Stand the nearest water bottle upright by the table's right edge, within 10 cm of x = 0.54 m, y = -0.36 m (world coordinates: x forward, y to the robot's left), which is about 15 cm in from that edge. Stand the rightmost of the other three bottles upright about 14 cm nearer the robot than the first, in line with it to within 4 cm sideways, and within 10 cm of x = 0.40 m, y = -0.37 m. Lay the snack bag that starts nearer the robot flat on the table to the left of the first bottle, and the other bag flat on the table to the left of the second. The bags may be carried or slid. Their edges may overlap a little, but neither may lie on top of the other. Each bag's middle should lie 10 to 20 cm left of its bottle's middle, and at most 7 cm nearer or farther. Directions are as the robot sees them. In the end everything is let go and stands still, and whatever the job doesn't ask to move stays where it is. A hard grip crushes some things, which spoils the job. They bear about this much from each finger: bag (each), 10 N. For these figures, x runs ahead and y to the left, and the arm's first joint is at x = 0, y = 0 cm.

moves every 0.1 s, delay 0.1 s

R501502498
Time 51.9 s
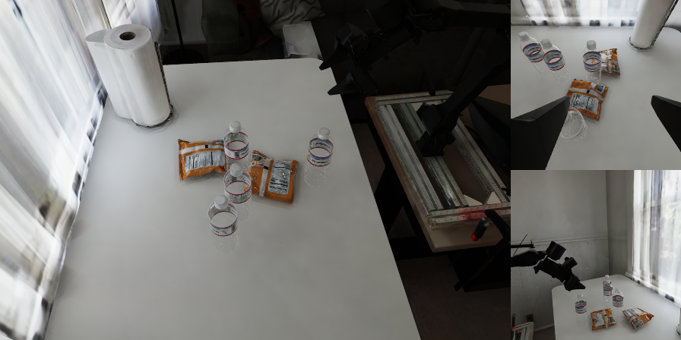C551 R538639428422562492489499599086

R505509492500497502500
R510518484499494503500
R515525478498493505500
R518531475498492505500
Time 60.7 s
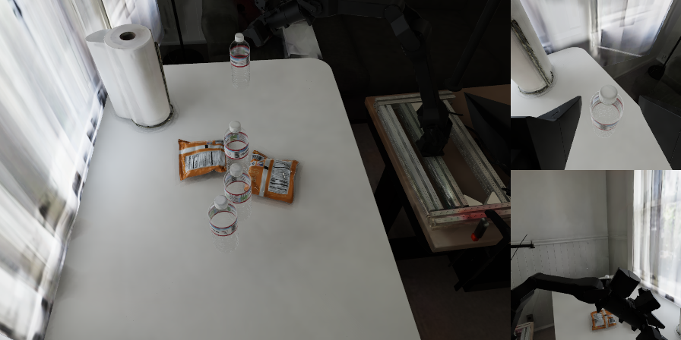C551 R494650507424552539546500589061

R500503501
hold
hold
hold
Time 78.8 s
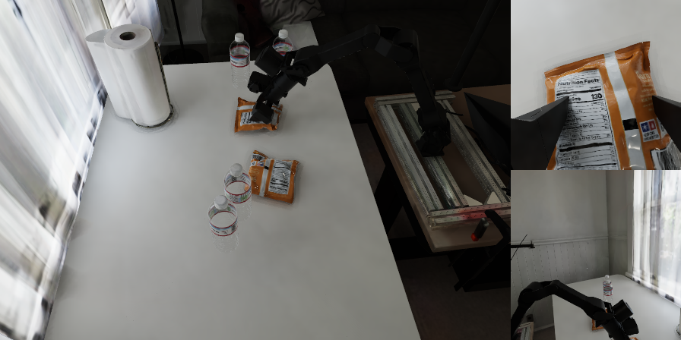C551 R498704473445583514525501597086

R514502508500502499500
R513501507500502500500
R514502507500502500500
R515502506501502500500
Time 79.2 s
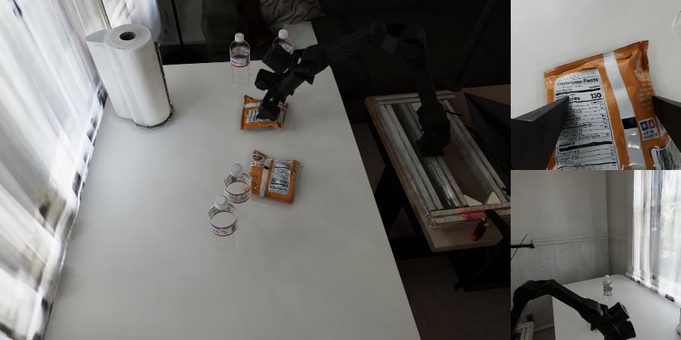C551 R503704476445582515528501596086

R515501506500502499500
R514502507500502499500
R515502507500503499500
R515502506
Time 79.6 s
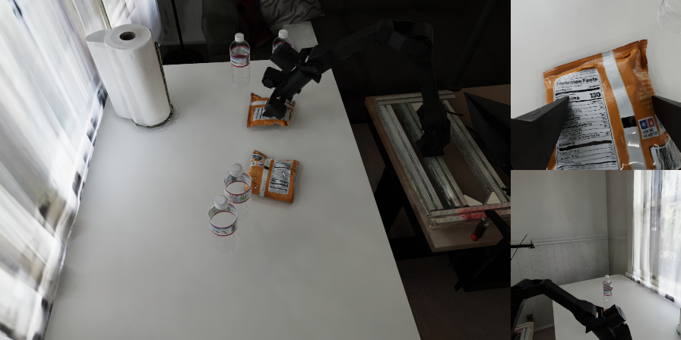C551 R508704478446582517531501595086

R514502506500502500500
R514501506
R515502505500502500500
R515501505
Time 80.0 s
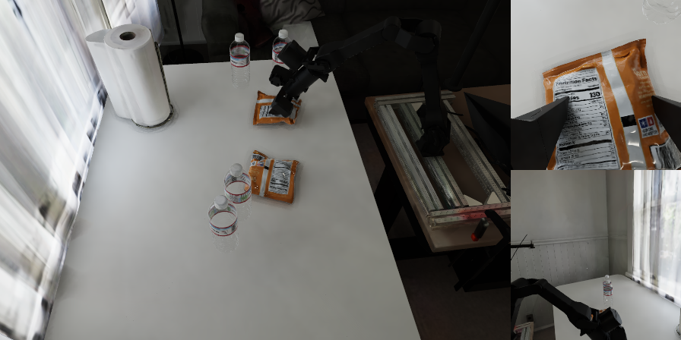C551 R513704480446582518533501594086

R515502505500502499500
R515502504500503499500
R515501504
R515502505500502500500
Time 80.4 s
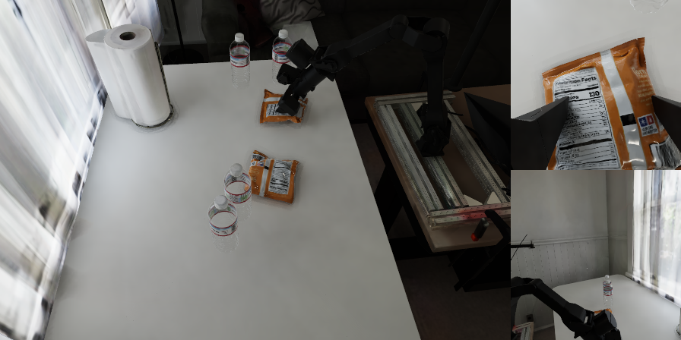C551 R519704482447582520536501593086

R515502505500502500500
R515502504500502499500
R515501504500502499500
R516502504500502499500
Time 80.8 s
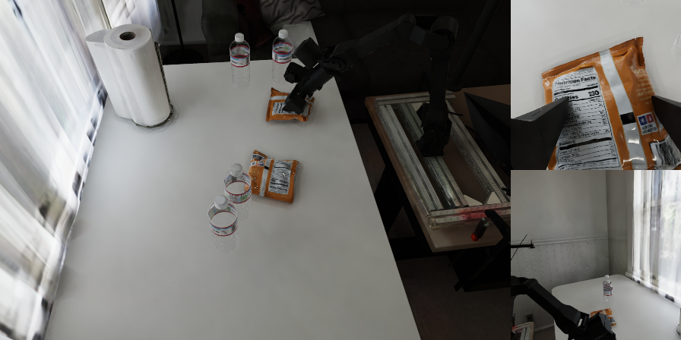C551 R525704484447582522539501592086

R516502504500502500500
R511477501
R508453499
R509442495
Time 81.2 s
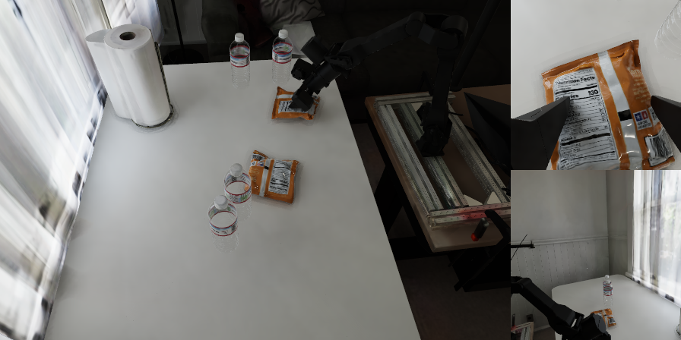C551 R530696484449583522541501591086

R512447494
R508469496
R501490499
hold
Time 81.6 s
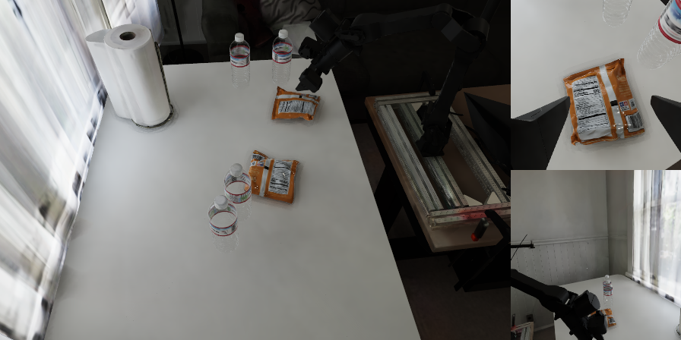C551 R533683483448583522541501591086

hold
R500500500
hold
hold
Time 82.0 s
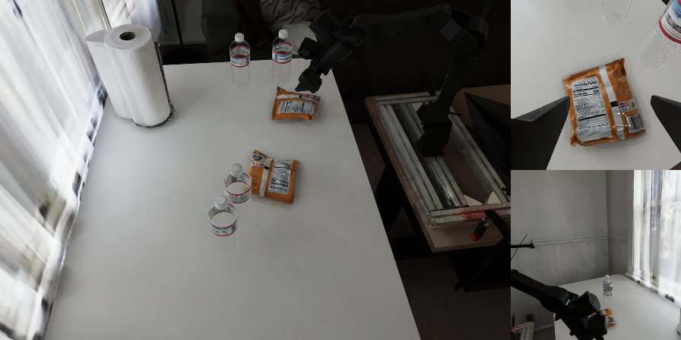C551 R533683483448583522541501591086

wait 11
R495500494500498500500
R483502476500493500500
R468504450500485500500
R459507426500479500500
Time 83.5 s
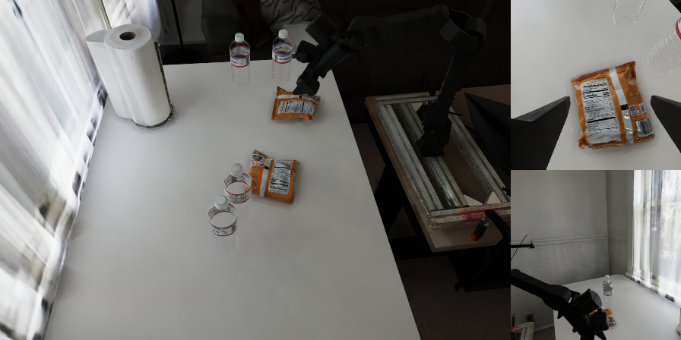C551 R526684474446582517531500595086

R458509407500475500500
R465511396500474499500
R475511393500474499500
R487511401500477500500
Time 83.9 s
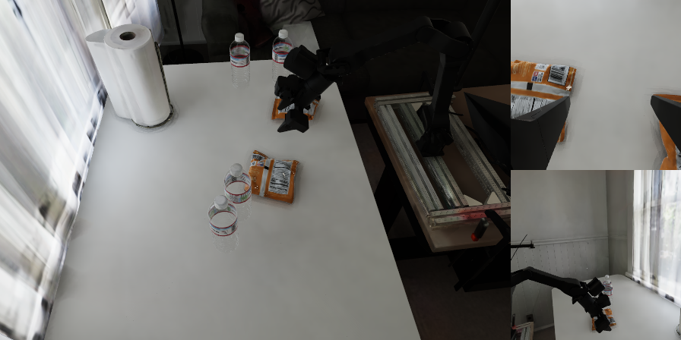C551 R513687439444583500500500600086

R496510420500482500500
R500506449500489500500
R500504481500496499500
R499501497
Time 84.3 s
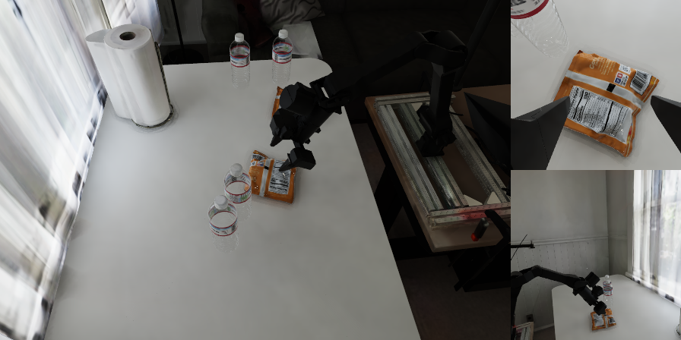C551 R511690411445583487478500597086

hold
hold
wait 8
R500506498
R499513497
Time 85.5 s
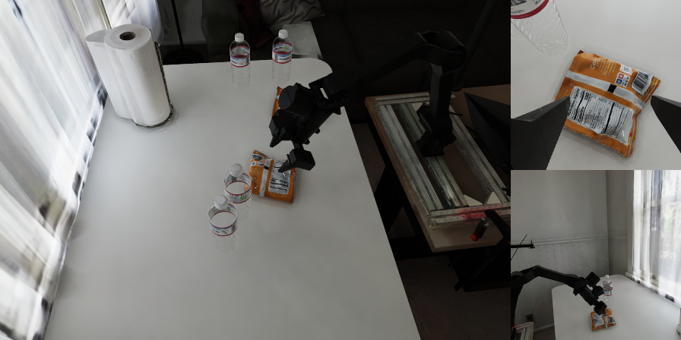C551 R511691411445583487478500598086

R498517496
R497518496
R497518496
R497518496
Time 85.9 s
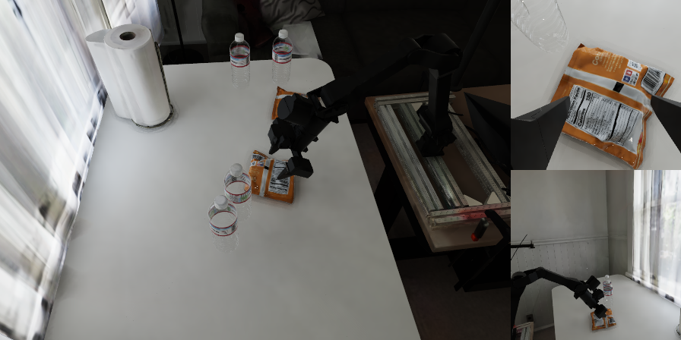C551 R510698410446583487478500598086

R497518496
R497518496
R499512497
R499503499
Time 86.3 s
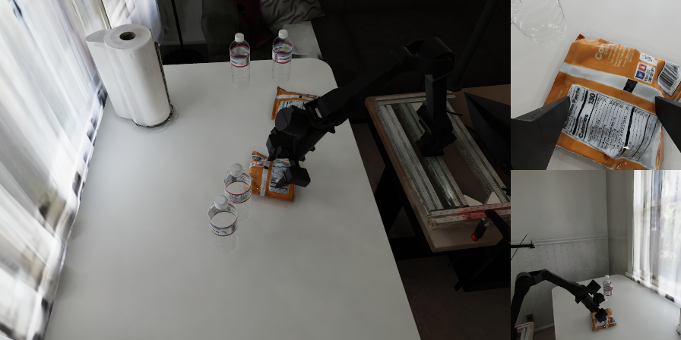C551 R509704408445582488478500598086

R501502500
R500503501
R497502505500501500500
R493502510500502500500
R491501512500503500500
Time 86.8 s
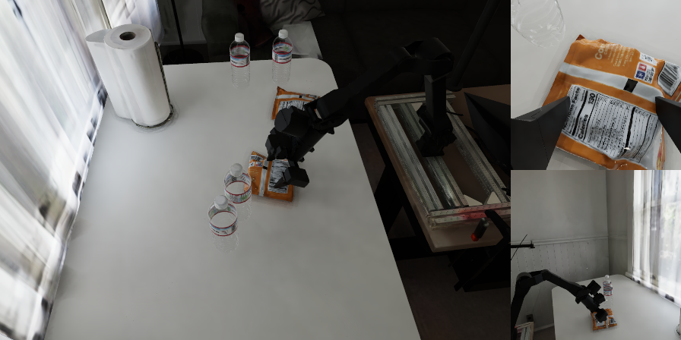C551 R507704409444582488479501598086

R491501513500504499500
R491501513500503499500
R490501514501503500500
R491501512501503500500
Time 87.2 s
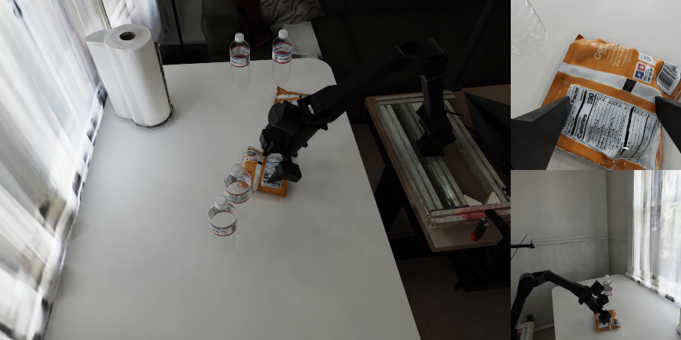C551 R504704414444582490483501599086

R491501512500503500500
R491501513500503500500
R492501513500503500500
R492501513500503500500
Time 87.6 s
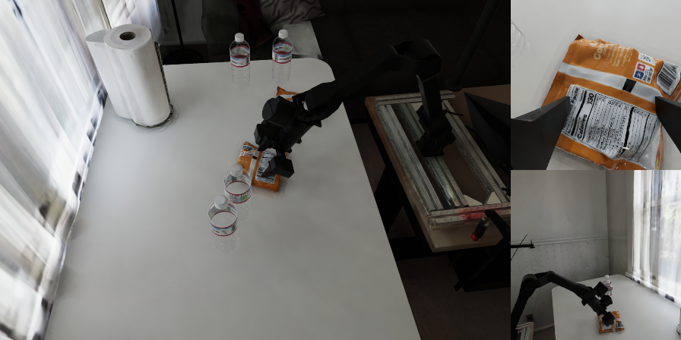C551 R500704419444582493488500599086

R492501513500503499500
R491501513500503499500
R491501513
R492501513500503500500
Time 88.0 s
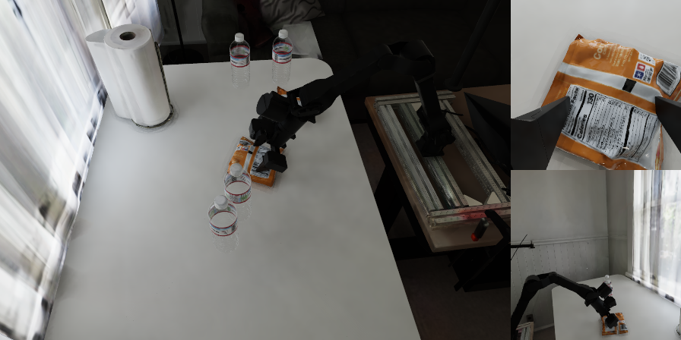C551 R497704424444583495492501600086

R492501513500503500500
R492501513500503500500
R492501514501503500500
R493501514501503500500
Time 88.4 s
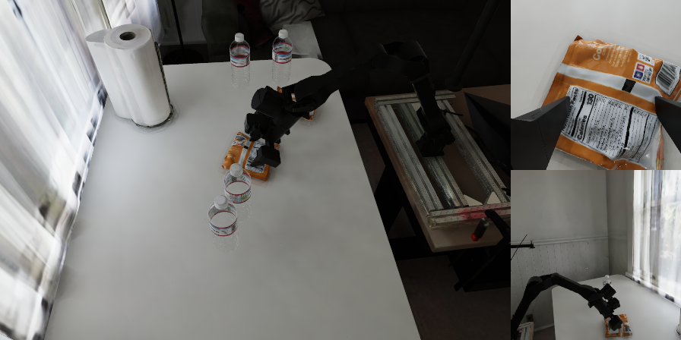C551 R493704429443582497495501600086

R493501513500503500500
R492500514500503500500
R492500515500503500500
R492500514500503500500
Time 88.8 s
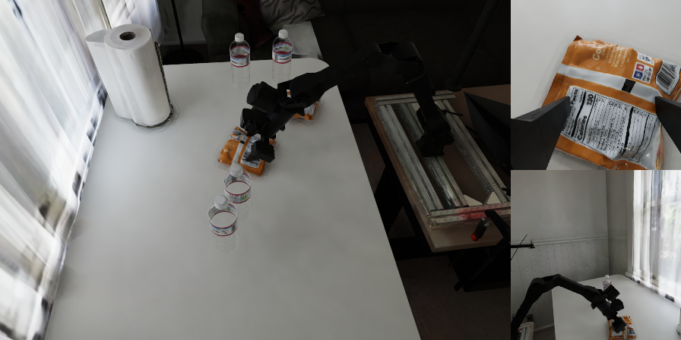C551 R490704434443582499499500600086

R493501514
R494501514500503499500
R494501515500503499500
R494501515500503500500
